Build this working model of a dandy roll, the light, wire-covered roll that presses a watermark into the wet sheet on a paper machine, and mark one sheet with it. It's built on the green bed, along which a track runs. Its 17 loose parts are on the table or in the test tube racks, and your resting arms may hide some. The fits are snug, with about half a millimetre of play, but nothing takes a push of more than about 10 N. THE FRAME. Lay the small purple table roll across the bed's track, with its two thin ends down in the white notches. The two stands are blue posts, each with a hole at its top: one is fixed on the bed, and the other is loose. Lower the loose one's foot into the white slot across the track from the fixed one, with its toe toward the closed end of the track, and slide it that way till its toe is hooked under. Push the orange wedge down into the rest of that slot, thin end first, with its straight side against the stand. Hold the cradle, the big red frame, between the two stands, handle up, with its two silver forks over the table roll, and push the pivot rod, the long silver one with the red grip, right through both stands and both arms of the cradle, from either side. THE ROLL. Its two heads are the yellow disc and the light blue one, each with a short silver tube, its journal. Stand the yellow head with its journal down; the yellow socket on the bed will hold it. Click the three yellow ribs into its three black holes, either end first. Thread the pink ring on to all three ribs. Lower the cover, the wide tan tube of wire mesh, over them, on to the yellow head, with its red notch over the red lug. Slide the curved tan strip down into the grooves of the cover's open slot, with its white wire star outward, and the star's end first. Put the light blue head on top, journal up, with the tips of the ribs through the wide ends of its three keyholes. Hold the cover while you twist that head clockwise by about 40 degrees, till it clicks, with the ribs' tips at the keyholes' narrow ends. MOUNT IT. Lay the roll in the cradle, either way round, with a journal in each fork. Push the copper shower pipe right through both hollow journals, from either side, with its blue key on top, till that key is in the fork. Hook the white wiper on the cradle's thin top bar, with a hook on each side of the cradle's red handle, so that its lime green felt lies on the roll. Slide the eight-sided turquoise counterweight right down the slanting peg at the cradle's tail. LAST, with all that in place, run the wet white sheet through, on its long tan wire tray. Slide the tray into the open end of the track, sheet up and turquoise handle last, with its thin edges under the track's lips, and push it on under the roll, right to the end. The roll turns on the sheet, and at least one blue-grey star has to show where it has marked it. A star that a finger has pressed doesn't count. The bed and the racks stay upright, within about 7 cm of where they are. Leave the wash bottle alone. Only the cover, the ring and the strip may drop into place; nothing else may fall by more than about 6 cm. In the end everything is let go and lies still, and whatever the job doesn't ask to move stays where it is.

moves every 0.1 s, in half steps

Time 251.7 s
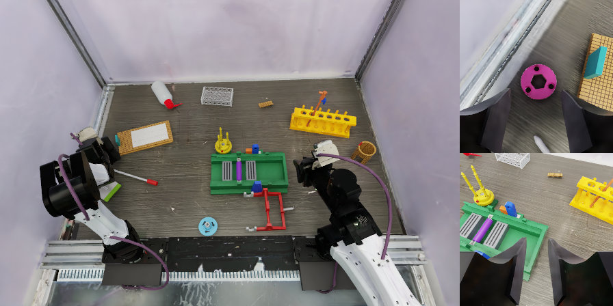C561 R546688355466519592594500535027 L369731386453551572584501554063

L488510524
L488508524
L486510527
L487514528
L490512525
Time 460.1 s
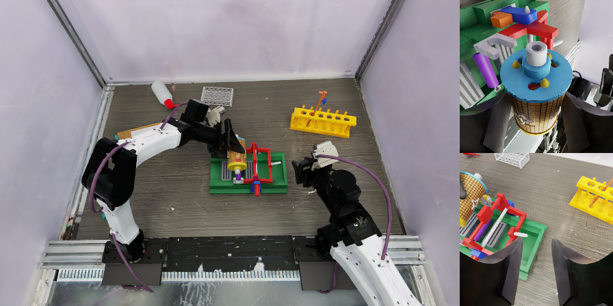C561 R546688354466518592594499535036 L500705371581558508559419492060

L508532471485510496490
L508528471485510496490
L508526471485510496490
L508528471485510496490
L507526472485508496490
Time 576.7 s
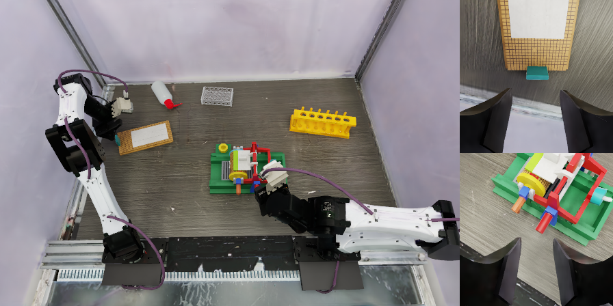C561 R517698332455550574586500552040 L383719403533594508528499404060

L498558499
L496540505505498504500
L495532509506498505500
L494526511506498505500
L495524509505498504500
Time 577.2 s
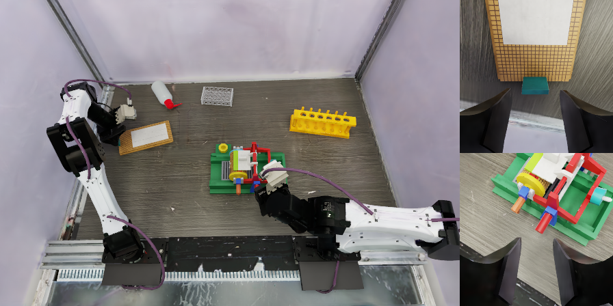C561 R517698332455550574586500552040 L383727403533594508528498404060

L496516505
L497518503
L498522499
L500526497
L500528497
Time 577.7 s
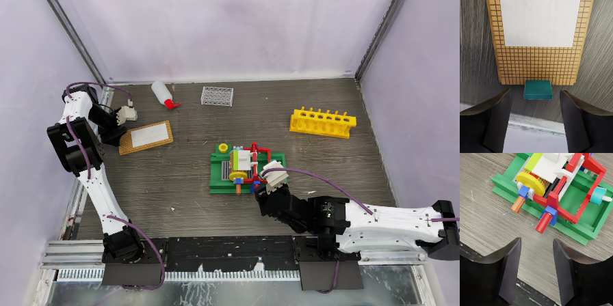C561 R517698332455550574586500552040 L382729404532594509528500404060

L498526499
L498520499
L500516497
L501516496
L501514496
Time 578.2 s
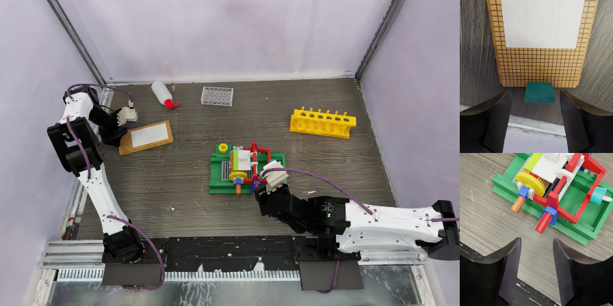C561 R517698332455550574586500552040 L382730404532594510528501404060

L499514494
L501512496
L500508497
L498504499
hold
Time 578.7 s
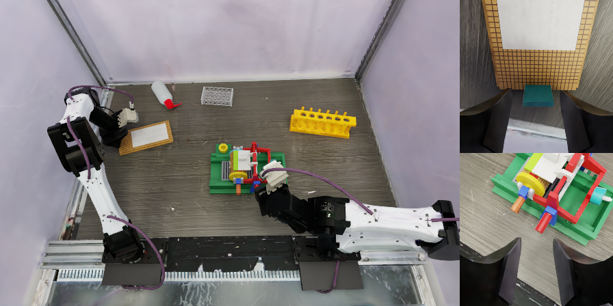C561 R517698332455550574586500552040 L382732404532594510529500404060

L498502499499500502460
L498502499499500502460
L498502499499500502470
L498502499499500502486
L498502499499500502486
L498502499499500502486
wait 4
L500482497
L503464497
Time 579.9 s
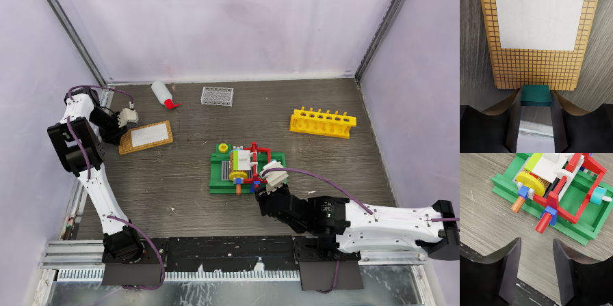C561 R517698332455550574586500552040 L382732404532594510529500404034

L509444492
L516422487
L531410481
L545394480505502497490
L543400488510502498490
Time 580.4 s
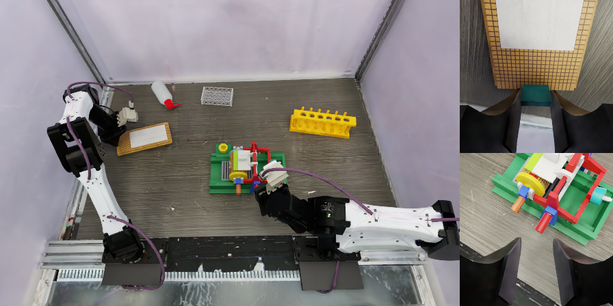C561 R517698332455550574586500552040 L383727401530595505530496405034

L538410495511504496490
L528432497511502496490
L521450496508502493490
L521456499508502493490
L521456499508502493490
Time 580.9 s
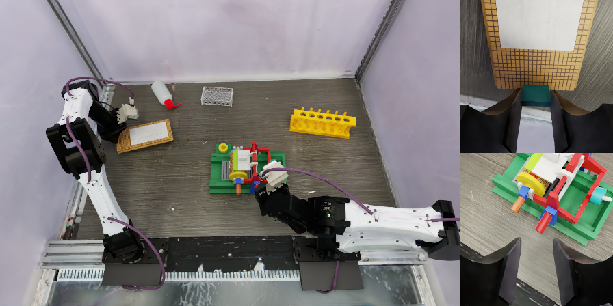C561 R517698332455550574586500552040 L385722400529595506530497405034

L520456501509502495490
L517462504509502495490
L516476505507502495490
L512496504502502494490
L506510505
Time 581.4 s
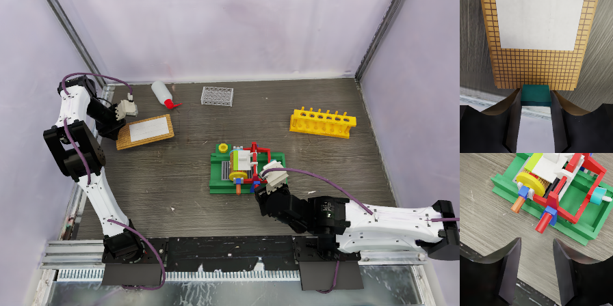C561 R517698332455550574586500552040 L387716400531595510529501404034

L501510506
L498512506
L496512505
L496512505
L496512505
L497512503
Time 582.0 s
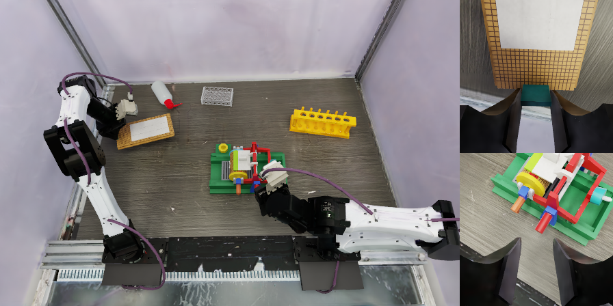C561 R517698332455550574586500552040 L387716400531594510529501404034

L497510500
L497506500
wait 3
L521494481500504500490
L543490460500508500490
L557486449500512500490
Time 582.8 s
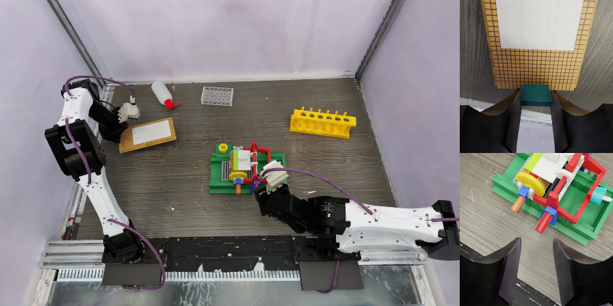C561 R517698332455550574586500552040 L390720397533594505528495404034

L569466443506514502490
L567446452515516504490
L561448454515514504490
L562458449512512502490
L564470446509512502490
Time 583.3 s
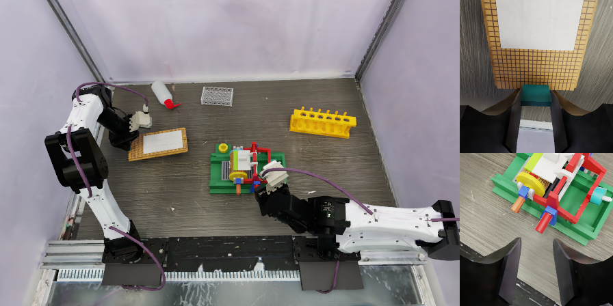C561 R517698332455550574586500552040 L403715386533594503518497402034

L563480445507512501490
L567478443507512501490
L567478446508510499490
L563480448508508499490
L563488445506508499490
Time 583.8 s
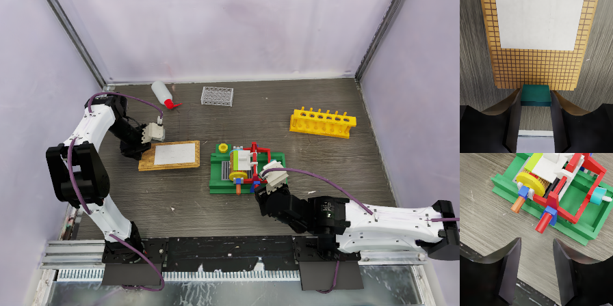C561 R517698332455550574586500552040 L416713375533594501508498400034

L560494448506506499490
L553500453506504499490
L536498468
L526504477507498498490
L521508484507498498490
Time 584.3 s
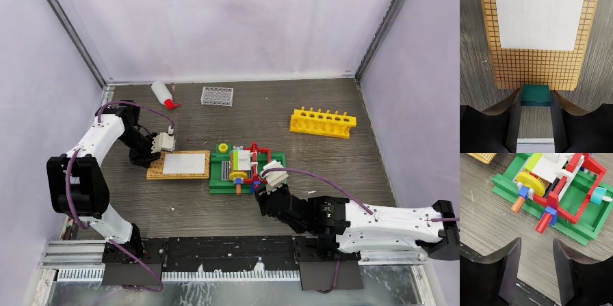C561 R517698332455550574586500552040 L424714368533594499503498400034

L521514481
L522512482504500498490
L516504490507498498490
L511504493507498498490
L508506496507498498490
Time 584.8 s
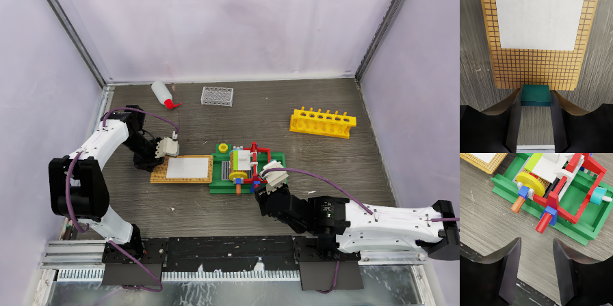C561 R517698332455550574586500552040 L426717366533594499501498400034

L508510496506498499490
L508512496
L507510495
L504506495
L504502495
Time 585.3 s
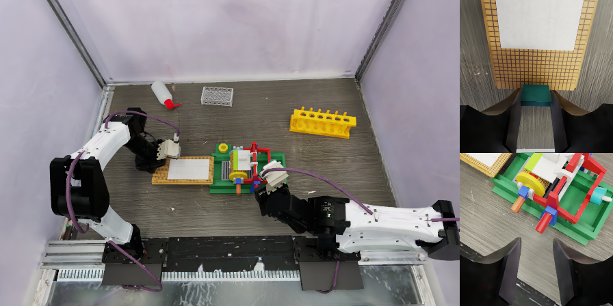C561 R517698332455550574586500552040 L427719366533594499501499400034

L504500495
L502500494
L502498494
L501494498
L502494501
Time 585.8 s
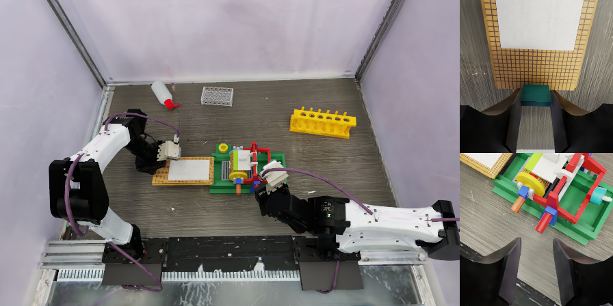C561 R517698332455550574586500552040 L427719365533594501502500400034

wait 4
L499504504
L498504509
L499506514497502503490
L498506519
L498506519
L498504519
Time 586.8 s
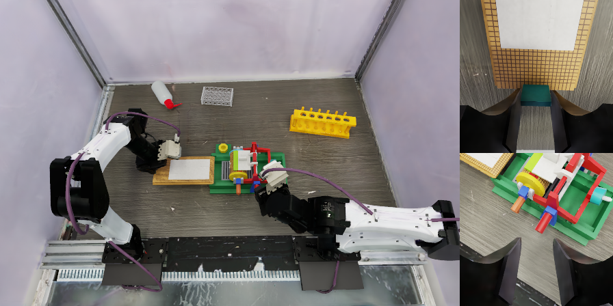C561 R517698332455550574586500552040 L427720366533594500502499400034

L497502516
L496500515
L496500515
L496500515
L497500513
L497502507
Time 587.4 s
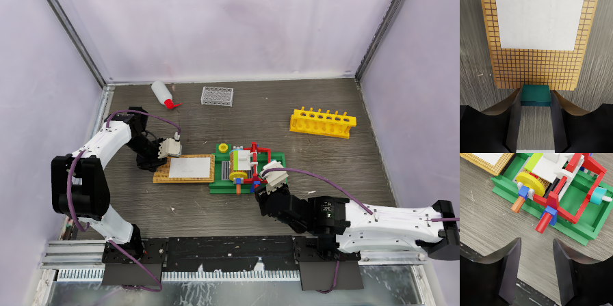C561 R517698332455550574586500552040 L428720367533594500502499400034

L495502503
L496500502
L496500502
hold
hold
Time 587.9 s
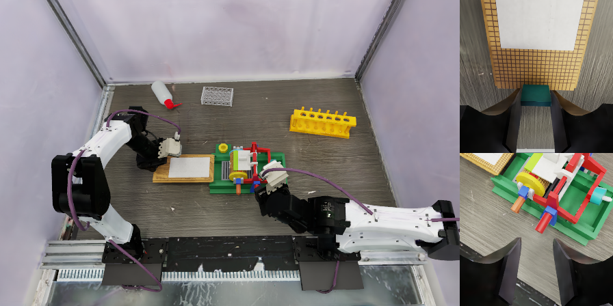C561 R517698332455550574586500552040 L427720368533595500502500400034

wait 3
L500506500500500503490
L498512499
L498518499501500506490
L498522496
L499520492497500503507
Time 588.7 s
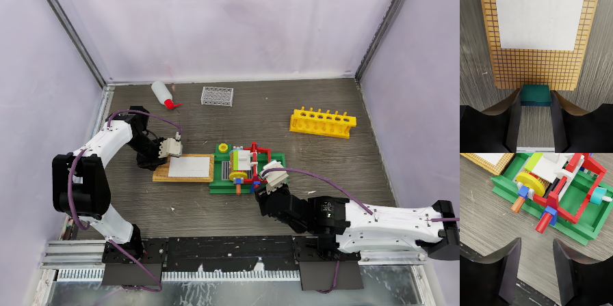C561 R517698332455550574586500552040 L427720369531595502501502400034

L499520486
L497520485495500503500
L498518483495500503500
L498518483495500503500
L498518483493498502500
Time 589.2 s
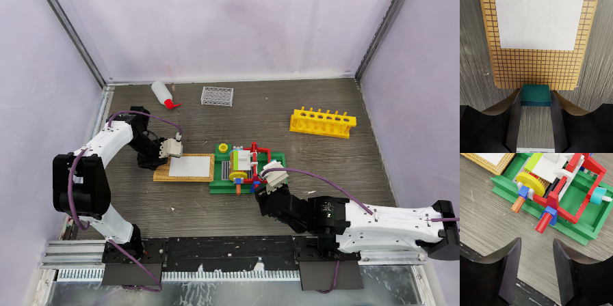C561 R517698332455550574586500552040 L427721369531595503500503400034

L497516485493498502500
L496508489
L498504493
L498500493
L498500496
L498500496
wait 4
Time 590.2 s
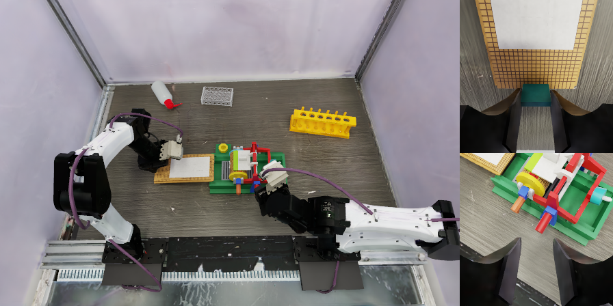C561 R517698332455550574586500552040 L427723368530595501501501400034

L498498496
L498498493500502500500
L498498493
L496498492
L498498493
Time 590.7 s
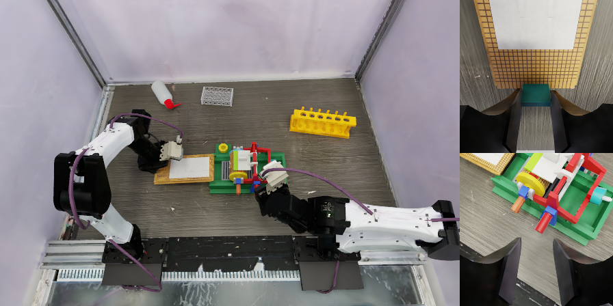C561 R517698332455550574586500552040 L427723367530595500501500400034

L498496496
L500494497
L498494499
L498494499
L500494500
L500492500
L499492502
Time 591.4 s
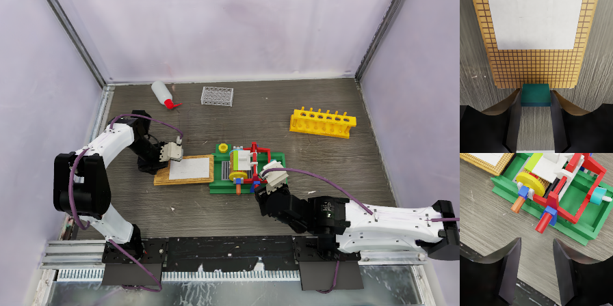C561 R517698332455550574586500552040 L427724367529596499501499400034

L500492503
L502494504
L503496505
L502498504
L502498504
L503498503
L503498503
L503498503
L503500503
L503498503
L503498503
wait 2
L502498504
hold
L502500504
L502500504
L512500504501502498500
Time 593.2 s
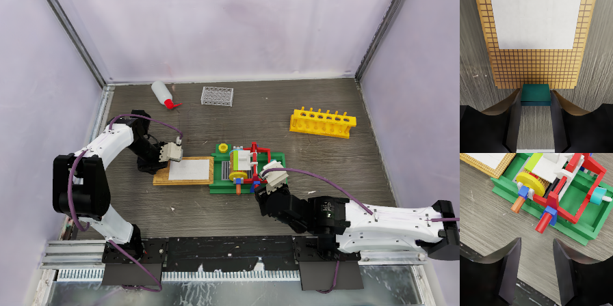C561 R517698332455550574586500552040 L427723367530596500500500400034

L520500504
L527498504
L535500505
L535500505
L532500502
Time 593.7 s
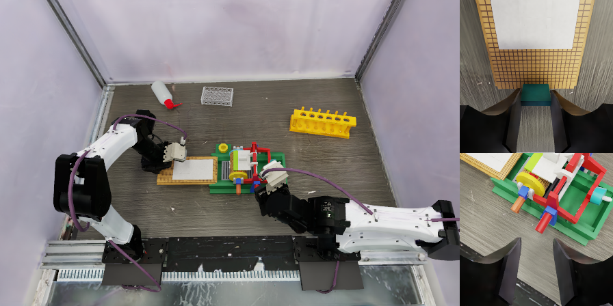C561 R517698332455550574586500552040 L431723367530595500498501400034

L526500503499498502500
L525500505
L525500505
L525502505
L519502505
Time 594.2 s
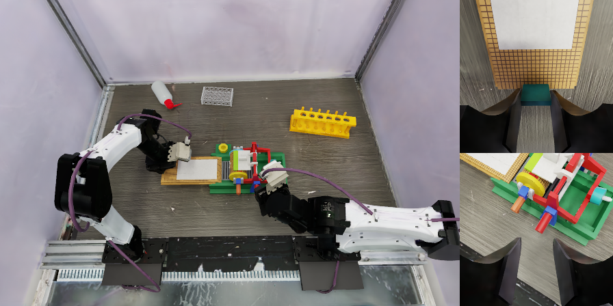C561 R517698332455550574586500552040 L434722367530595500498501400034

L513504506
L508504506
L506506505
L506506505
L506506505
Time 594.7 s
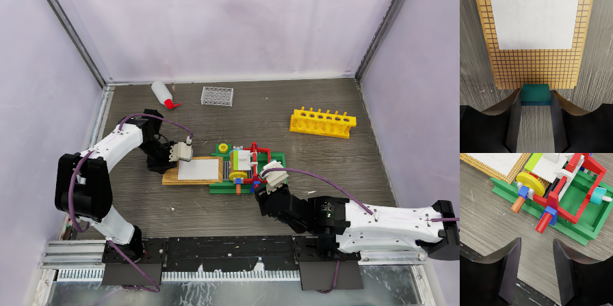C561 R517698332455550574586500552040 L435722366530595500498501400034

L503506505
L500506503
L497506503
L496506502
L496504502
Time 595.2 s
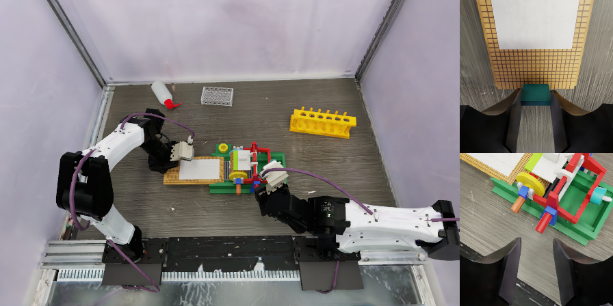C561 R517698332455550574586500552040 L436722367530595499498500400034

L496504499
L496502499
L496502499
L496502499
L496502499
L497502500
L497502500
L496502499
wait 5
L503502500
L510502500
L517502501
